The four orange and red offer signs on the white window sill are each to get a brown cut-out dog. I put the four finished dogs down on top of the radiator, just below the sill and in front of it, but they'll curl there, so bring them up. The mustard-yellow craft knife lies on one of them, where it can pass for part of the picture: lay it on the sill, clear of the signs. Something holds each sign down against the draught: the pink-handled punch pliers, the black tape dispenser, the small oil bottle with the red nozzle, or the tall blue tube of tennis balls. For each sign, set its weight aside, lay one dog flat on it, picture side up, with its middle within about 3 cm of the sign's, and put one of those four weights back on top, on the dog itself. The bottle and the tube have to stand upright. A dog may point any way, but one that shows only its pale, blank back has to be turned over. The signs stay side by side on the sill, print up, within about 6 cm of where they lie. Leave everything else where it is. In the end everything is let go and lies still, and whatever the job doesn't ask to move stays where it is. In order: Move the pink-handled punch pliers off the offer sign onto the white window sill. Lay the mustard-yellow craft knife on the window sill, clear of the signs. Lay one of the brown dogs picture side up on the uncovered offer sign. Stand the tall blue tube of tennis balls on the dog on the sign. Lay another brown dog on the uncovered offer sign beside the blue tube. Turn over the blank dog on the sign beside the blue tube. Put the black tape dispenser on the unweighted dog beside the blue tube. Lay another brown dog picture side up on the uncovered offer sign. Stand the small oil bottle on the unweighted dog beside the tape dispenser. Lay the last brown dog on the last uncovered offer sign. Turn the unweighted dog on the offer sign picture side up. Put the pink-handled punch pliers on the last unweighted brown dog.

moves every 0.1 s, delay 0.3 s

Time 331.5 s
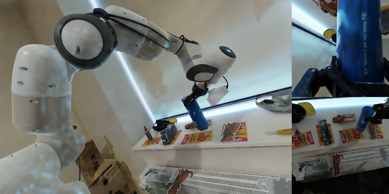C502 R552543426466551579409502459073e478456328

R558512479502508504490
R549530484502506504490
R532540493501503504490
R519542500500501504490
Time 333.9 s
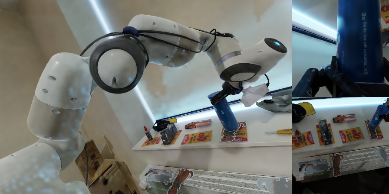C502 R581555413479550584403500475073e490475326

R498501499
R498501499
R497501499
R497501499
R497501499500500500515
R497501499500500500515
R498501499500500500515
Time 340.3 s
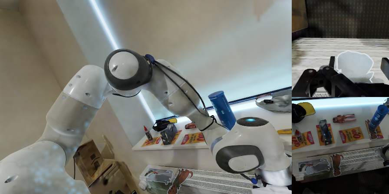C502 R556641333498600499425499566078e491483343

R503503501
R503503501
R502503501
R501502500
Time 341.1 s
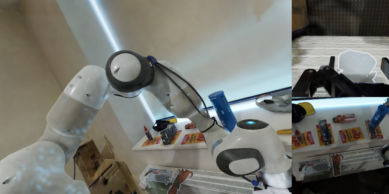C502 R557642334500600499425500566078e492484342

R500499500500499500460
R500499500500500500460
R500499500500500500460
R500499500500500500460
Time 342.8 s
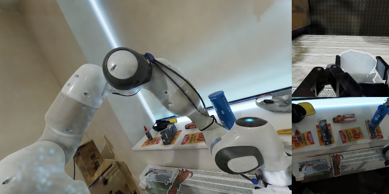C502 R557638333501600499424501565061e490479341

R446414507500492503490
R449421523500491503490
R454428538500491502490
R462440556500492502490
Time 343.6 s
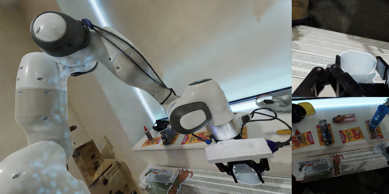C502 R539597342501600500413501550061e464445342

R493481571499496501490
R497483573499496501490
R500483574499496501490
R501487572499496502490
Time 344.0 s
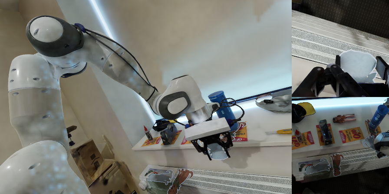C502 R534589368501600500409501541061e455441348

R502493569499496502490
R504511548498498502490
R505527529
R505532511498501502490
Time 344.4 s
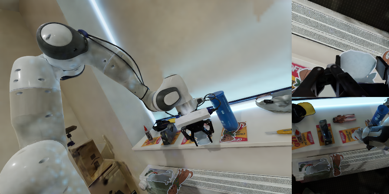C502 R533585389501600501406501535061e454441352

R506529503498502501490
R506522502
R505515503
R505511504
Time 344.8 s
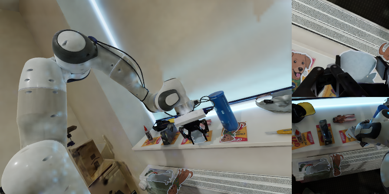C502 R533591398500600500405500532061e457445358

R504510504
R504511504
R504512504
R504510504
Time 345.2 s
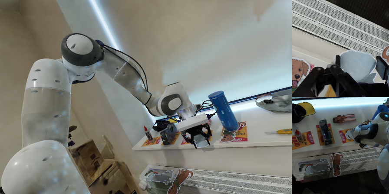C502 R533595398500600499405500532061e460448360

R504507504
R504504504501503500490
R504502504501503500490
R503501503501503500490
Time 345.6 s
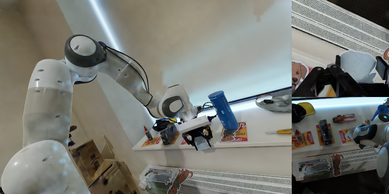C502 R533598398500600499405500532061e461449361

R501501503
R500501502
hold
hold
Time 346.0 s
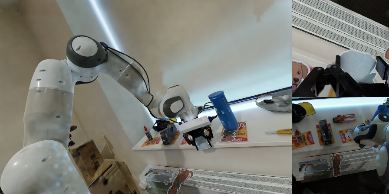C502 R534598398500600500406500533061e461450361

hold
hold
hold
R500499500500500500525
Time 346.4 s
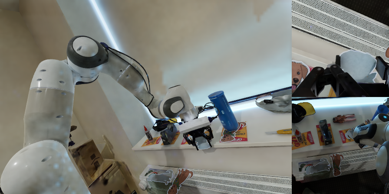C502 R534599399500600500406500534061e462450361

R500499500500500500525
R500499500500500500525
R500499500500500500520
R499499500500500500507
hold
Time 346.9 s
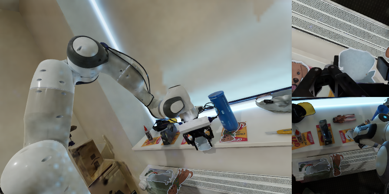C502 R534599399500600500406500534073e462450361

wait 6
R499485499501501501500
R499470499502503502500
R499459497509512506500
R498453494515520511500
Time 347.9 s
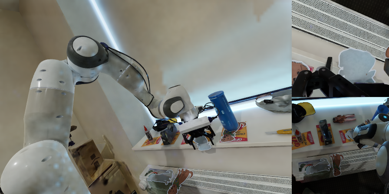C502 R534598399500600500406500534086e461450361

R499457488520525515500
R499465483522527516500
R500476479523528517500
R499485479523528517500
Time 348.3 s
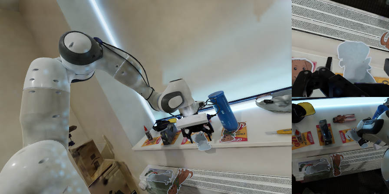C502 R535590400495599510413490548086e460447356

R499494480524528516500
R499500482524528516500
R498507485524528516500
R498514488524528516500
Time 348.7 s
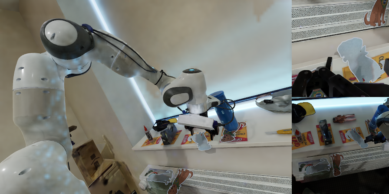C502 R536583394486592538437463568086e461444346

R499522492523529516500
R499528495523529516500
R499535499520524514500
R499540503518519511500
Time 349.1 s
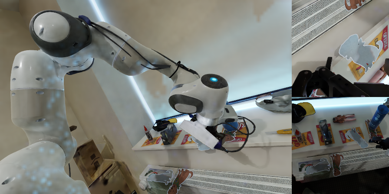C502 R537583390489576564469436571086e465446339

R500537512512511506500
R502532520507505503500
R504520527504501500500
R505510530
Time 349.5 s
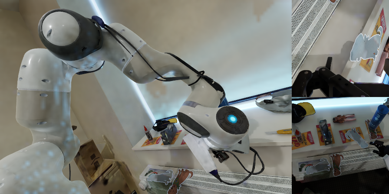C502 R536593389499561579498421561086e473452334

R505505529
R504504527
R503504526
R503505525
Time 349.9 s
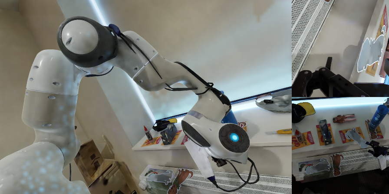C502 R536599396500557582502418557086e479458335

R502506516
R502507508
R503507502
R503507499
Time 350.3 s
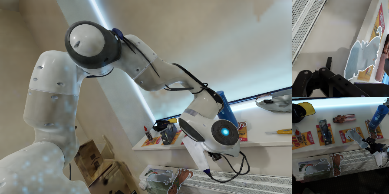C502 R536598405500556583501417556086e479459338

R503506498
R502505499
R502504499
R501502500
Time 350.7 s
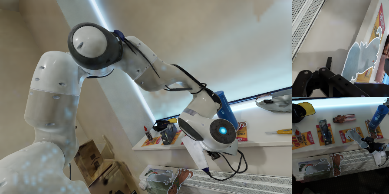C502 R537599406500557582500418557086e479459339

hold
hold
hold
hold
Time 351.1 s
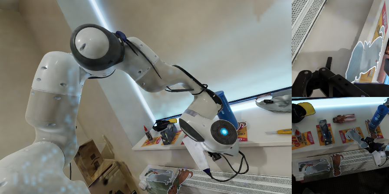C502 R537600406500557582501418557086e480460339

R500489502
R500479505
R500469508499501500500
R499460510
R497455512
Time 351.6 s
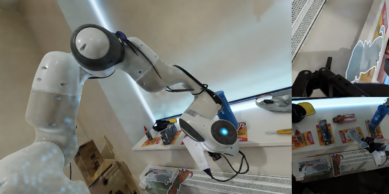C502 R537600406500557582500418557086e480460339

R493455512
R490457513
R488459514
R487462514498500503500
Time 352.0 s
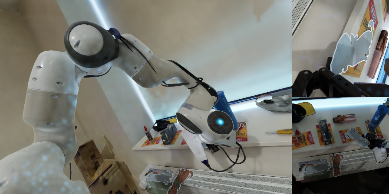C502 R540591410502556583499417556086e476456340

R488464514498500503500
R488474508498500502500
R488483502
R488491498498500502500
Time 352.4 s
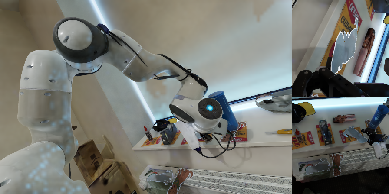C502 R541581415502556583499417556086e471451341

R489495496498500503500
R490495496499500503500
R491494497499500503500
R492494497
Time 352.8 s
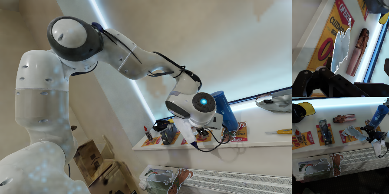C502 R540577417503557582499418557086e468448342

R494494497
R496495498
R498498499
hold
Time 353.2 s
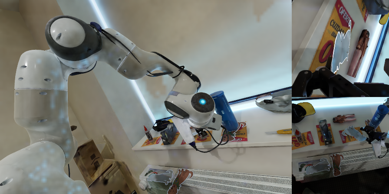C502 R538576417502557582501418557086e467447342

hold
R500502501
R501502501
R501502501
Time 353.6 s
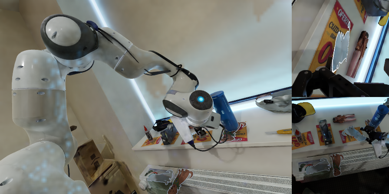C502 R537575416501558582501418558086e465446342

R501502501
R501502501
R501502501
R501502501
R501501501
R501501501500500500460
R502501501500500500460
R502501501500500500460
R502501501500500500460
R502500501500500499460
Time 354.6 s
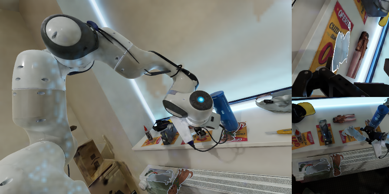C502 R537575416501558582501418558078e465446342

R502500501500500499460
R502500501500500499466
R502500501500500499483
R501500500500500500494
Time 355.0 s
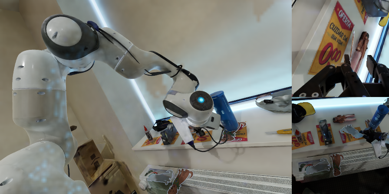C502 R537575416501558582501418558026e465446342

hold
R500502499
R499503498
R499503498
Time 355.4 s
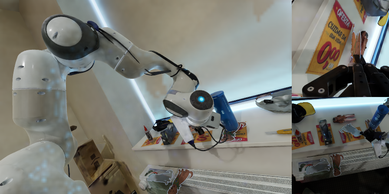C502 R538575417501557582501418557003e466446342

R499503498
R499503498
R499503498
R499492499499503504498
R500481499499506508498
R500475499499513518498
R499468499499518526498
R499465499499523531498
R498463499498525534498
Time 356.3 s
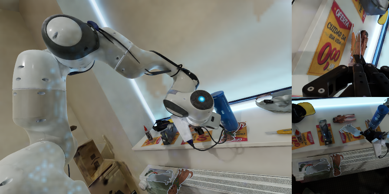C502 R538574417501557582508418557003e465446342

R497464499498526535498
R495466499498526535498
R494467500498526535498
R492468499498526536498
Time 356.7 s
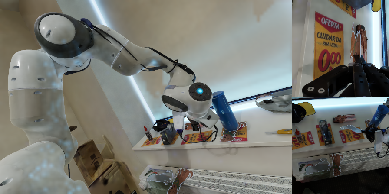C502 R539569417500559581547428552003e462444341

R492469499499526536498
R491469499499526536498
R491470500500526536498
R490472500500525536498
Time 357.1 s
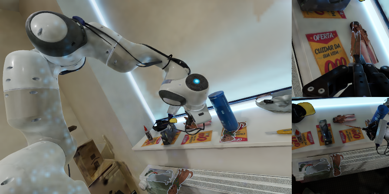C502 R540563417499561580582455535003e459441341

R490474500500525536498
R491476500500525537498
R491479500500526537498
R492481501500526536498
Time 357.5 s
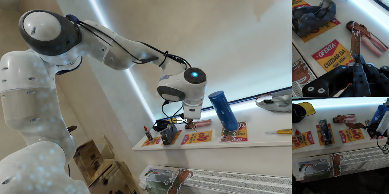C502 R540558416497561579600496507003e456440341

R492485502499526536498
R492488502499525536498
R492492502500525537498
R493496502500525537498
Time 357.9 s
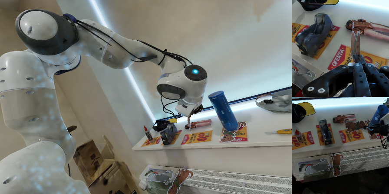C502 R539557416496561579594529482003e455439341

R494502502500526537498
R494507503500526537498
R494512504500526537498
R495514505501526536498
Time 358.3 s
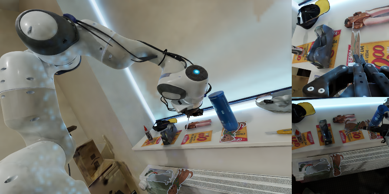C502 R538558416494560580568561459003e456439341

R497516506502523531498
R499518506502520526498
R501517507503514517498
R503515508503508510498
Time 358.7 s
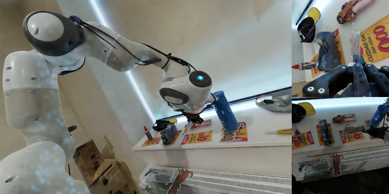C502 R536564415493560579529578444003e459441342

R505506508503505505498
R506499508502503502498
R506494508502503501498
R505491508502503500498
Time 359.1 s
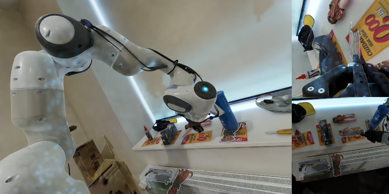C502 R534572414492559580507581441003e463444342

R504491508502503500498
R504491508502502500498
R503491506
R503492504
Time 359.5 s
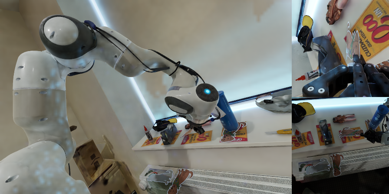C502 R535573415492559580506581442003e464446343

R501494502
R500495500
R498497499
R498497499
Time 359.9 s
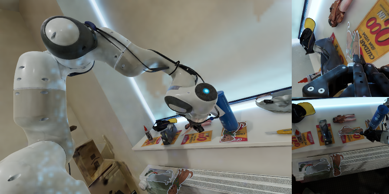C502 R536572417493558581505581442003e464446344

R498497499
R498498499
R498498499
R498499499
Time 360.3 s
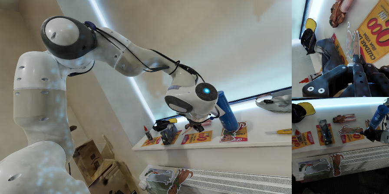C502 R536572417493558581505582443003e464446344

R498500499
R498500499
R498500499
R498500499
